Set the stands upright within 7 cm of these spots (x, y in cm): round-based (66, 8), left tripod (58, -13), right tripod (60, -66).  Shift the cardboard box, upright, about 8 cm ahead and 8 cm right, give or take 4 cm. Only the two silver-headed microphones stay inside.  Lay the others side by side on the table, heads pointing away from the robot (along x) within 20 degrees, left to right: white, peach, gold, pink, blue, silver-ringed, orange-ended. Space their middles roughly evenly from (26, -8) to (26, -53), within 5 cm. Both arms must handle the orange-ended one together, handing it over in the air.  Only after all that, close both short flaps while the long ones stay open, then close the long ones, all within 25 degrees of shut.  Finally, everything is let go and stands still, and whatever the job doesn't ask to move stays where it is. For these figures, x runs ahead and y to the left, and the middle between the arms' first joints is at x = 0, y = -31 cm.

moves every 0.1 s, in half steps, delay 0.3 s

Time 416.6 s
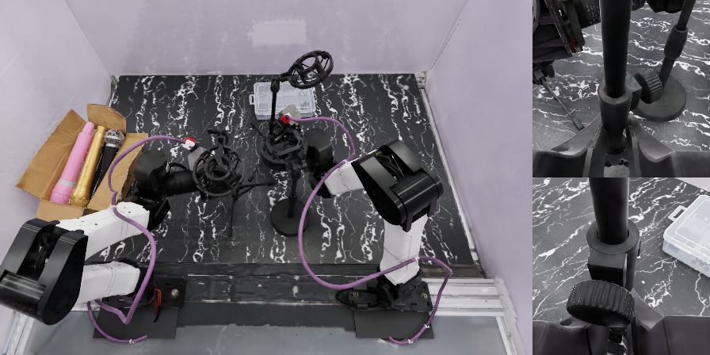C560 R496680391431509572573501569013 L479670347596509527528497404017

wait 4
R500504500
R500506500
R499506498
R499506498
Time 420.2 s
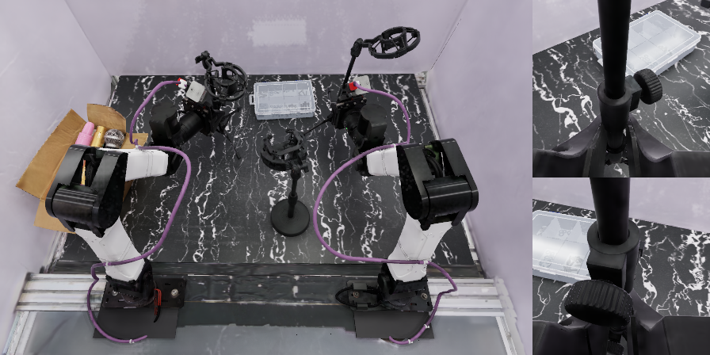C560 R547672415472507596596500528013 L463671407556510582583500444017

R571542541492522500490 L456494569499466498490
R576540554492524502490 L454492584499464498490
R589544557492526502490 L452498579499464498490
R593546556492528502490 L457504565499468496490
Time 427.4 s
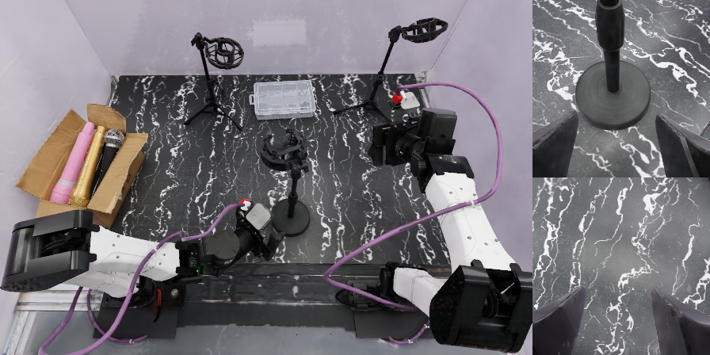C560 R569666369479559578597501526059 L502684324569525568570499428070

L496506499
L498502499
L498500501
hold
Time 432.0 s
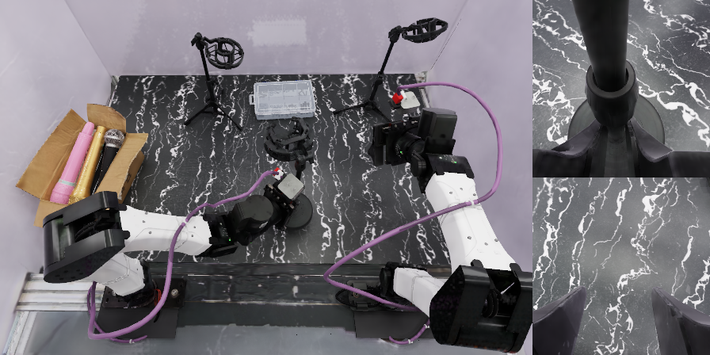C560 R570666369479559578597501526059 L516679338568529567569502428017

hold
hold
hold
L490498511499496498490
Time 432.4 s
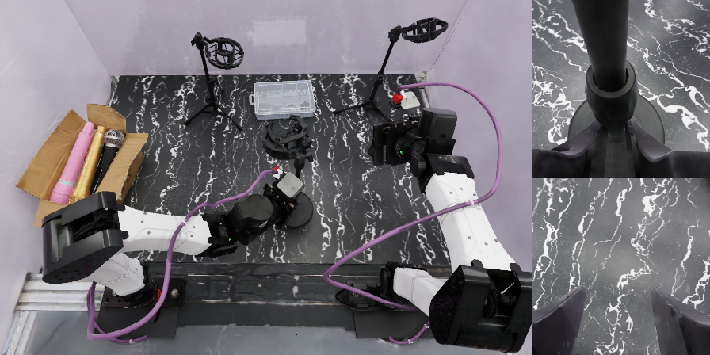C560 R570666369479559578597501526059 L515678338568529567570502429017

L479498522500492500490
L457498540500486500490
L436496556500478500490
L427494561500476500490
L420500558499476502490
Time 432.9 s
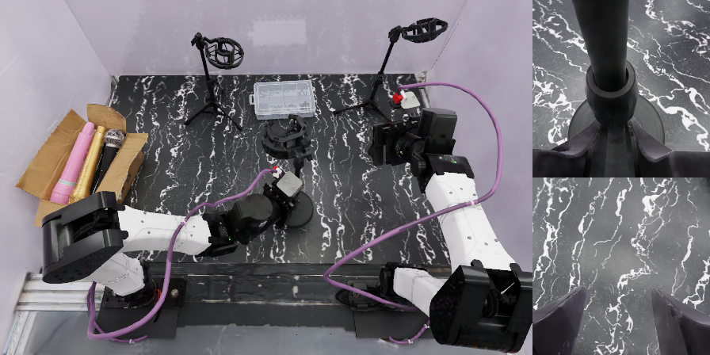C560 R570666369479559578597501526059 L515678340567529569571501430017

L415514553498478507490
L410528551494478510490
L430538531493484512490
L431540529491486513490
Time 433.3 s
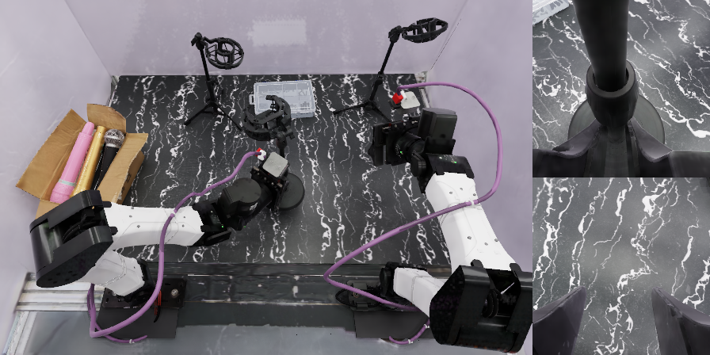C560 R570666369479559578597501526059 L506672351558523578580498440017

L429540529491486513490
L418538540491482513490
L429538529491486513490
L431538529491486513490
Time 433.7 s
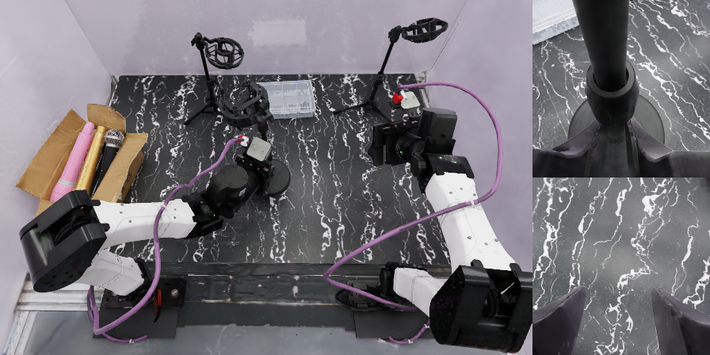C560 R570666369479559578597501526059 L498671359550523583586498449017

L434538526489486513490
L425536536488484511490
L437534527488488511490
L435528529490486511490
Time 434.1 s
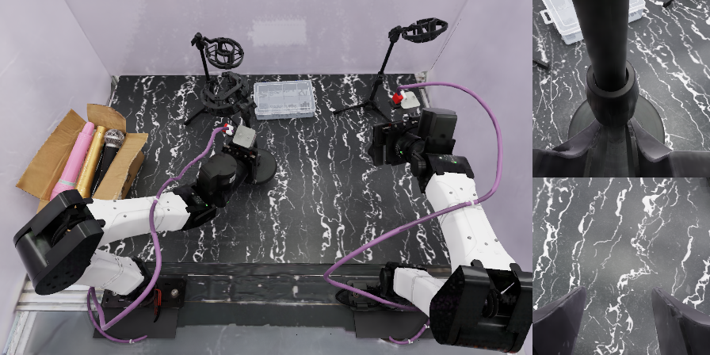C560 R570666369479559578597501526059 L488671367541523588591498459017

L442522532492488508490
L435518542492484508490
L447516535493488506490
L446514539493488506490
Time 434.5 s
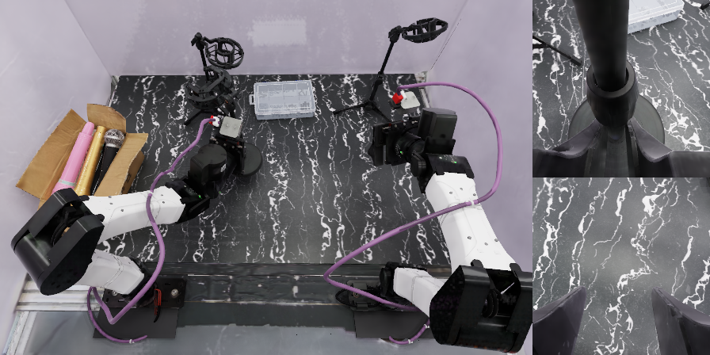C560 R570666369479559578597501526059 L478672374531525592595499469017

L451514542493488506490
L441514553491484506490
L453520543492488508490
L451524542490488509490
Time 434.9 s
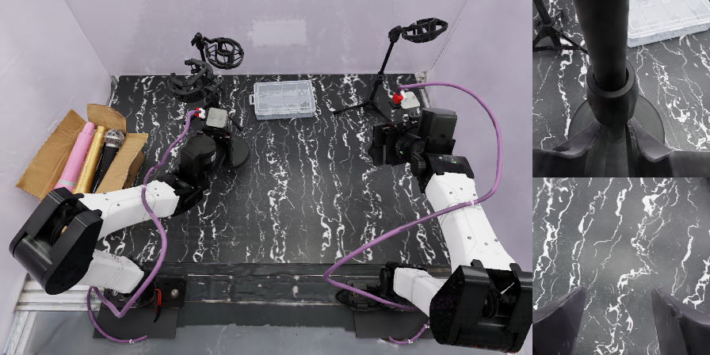C560 R570666369479559578597501526059 L469671380522525594598498478017

L451530542488488509490
L440528553487484507490
L451526542489488507490
L449524540489486507490
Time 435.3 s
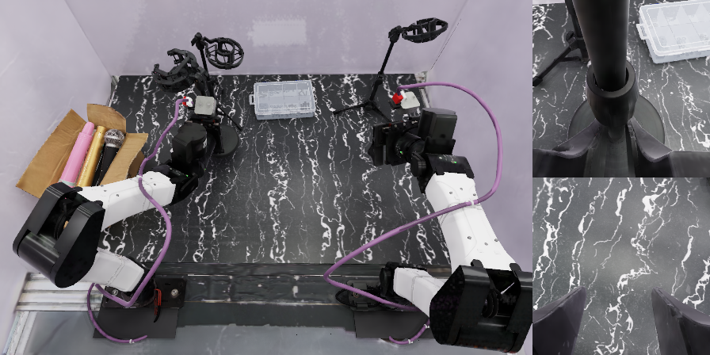C560 R570666369479559578597501526059 L461669388512524596599498488017

L451526542489486507490
L442524555489482507490
L451524542489486507490
L443526542489484505490
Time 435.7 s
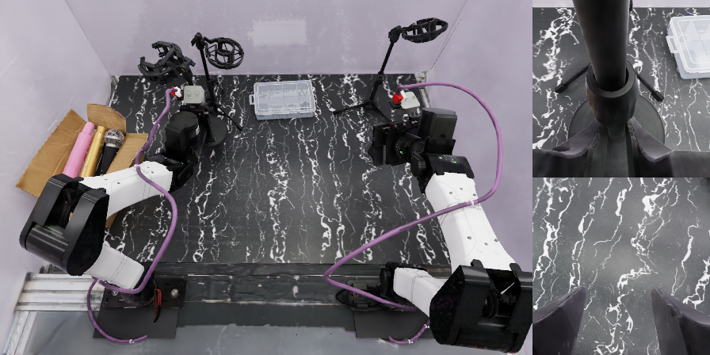C560 R570666369479559578597501526059 L452668396503524597600498498017

L443528544487484505490
L439530558487482505490
L428532564487480505490
L428536563486478504490
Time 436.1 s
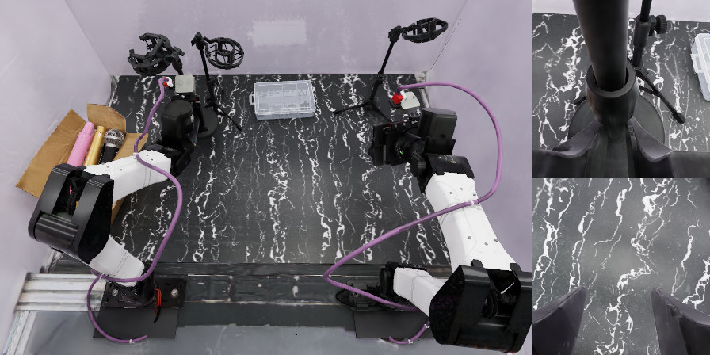C560 R570666369479559578597501526059 L445667404494524597600498507017

L429538562486478504490
L434540565488478503490
L437540566488480503490
L434542565488480503490
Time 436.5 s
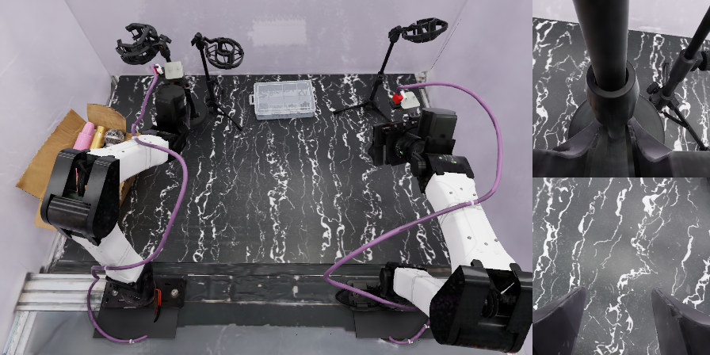C560 R570666369479559578597501526059 L434668415482524595598499518017

L453538541488486501490
L451538542488484501490
L450540546488484501490
L444540562488482501490
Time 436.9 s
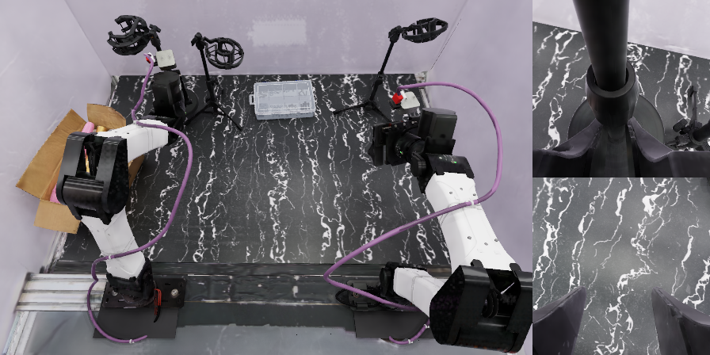C560 R570666369479559578597501526059 L425669427473524593596499528017

L453542543488486501490
L448546538486484502490
L447546541484482502490
L441542559486480502490
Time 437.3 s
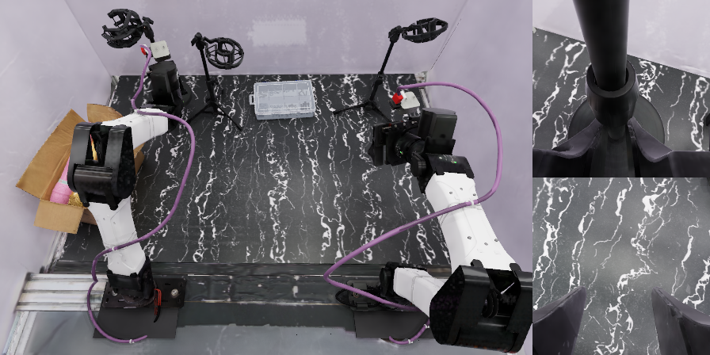C560 R570666369479559578597501526059 L419670436466523591593498535017

L453540543488484501490
L448546537485484500490
L444552538484482500490
L448550545485484500490
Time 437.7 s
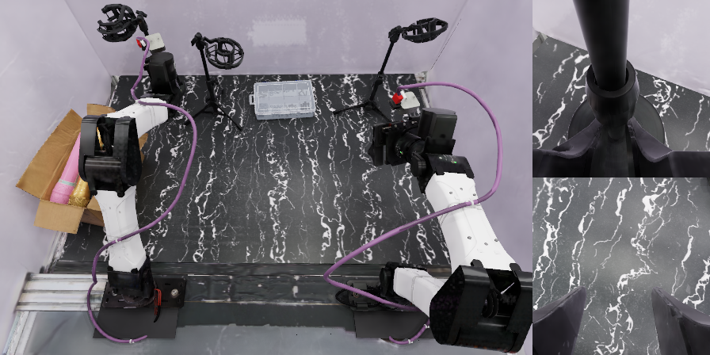C560 R570666369479559578597501526059 L412672445459523588590498543017

L447558543485484500490
L450570530484484500490
L461578518482488501490
L473584507484490500490
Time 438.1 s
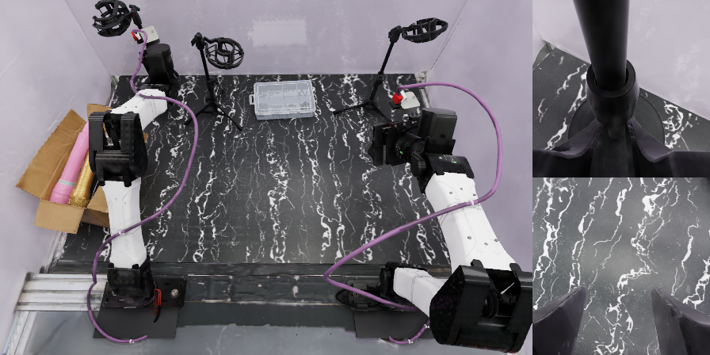C560 R570666369479559578597501526059 L406674453452523585587497549017

L484582494484494500490
L489572490485496500490
L492556492490498501490
L492548492492498500490
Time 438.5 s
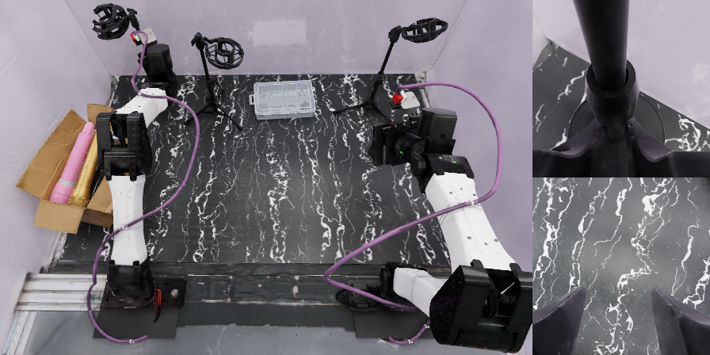C560 R570666369479559578597501526059 L402682457448525582584499554017

L492542492492498500540
L491542490492498500540
L493544489490498501540
L493568481478500502508
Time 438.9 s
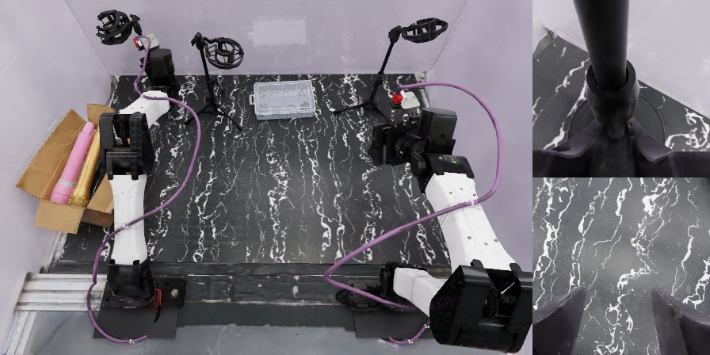C560 R570666369479559578597501526059 L402684457448525582584499554018

L496582476471500501500
L495588474467502500500
L497590474467502500500
L497588474467502500500
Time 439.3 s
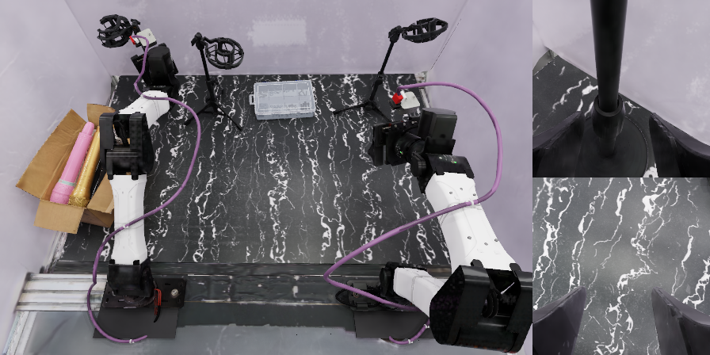C560 R570666369479559578597501526059 L401678459447517583583493555060

L498586476467502500500
L500578477469502500500
L502562483475502500500
L513548472482502501500
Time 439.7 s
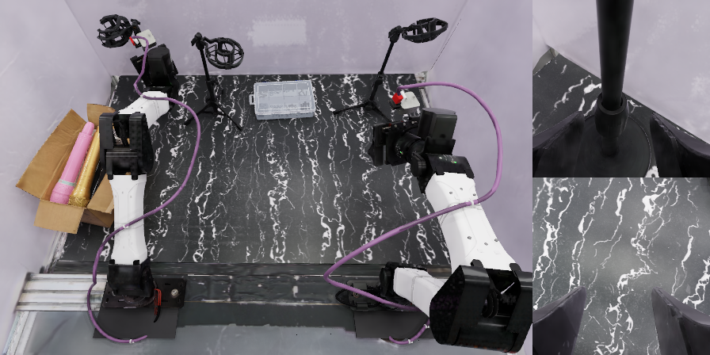C560 R570666369479559578597501526059 L400682458446520582583496555060

L525534460487502499500
L539516442494502500500
L552464437
L561410442518502499500
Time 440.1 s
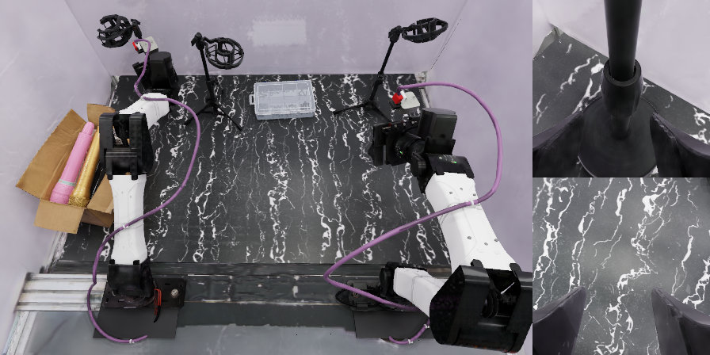C560 R570666369479559578597501526059 L400693453446530579583503555060

L548390438513506501468
L524372436510508499468
L481348435500514500476
L475364459502512499500
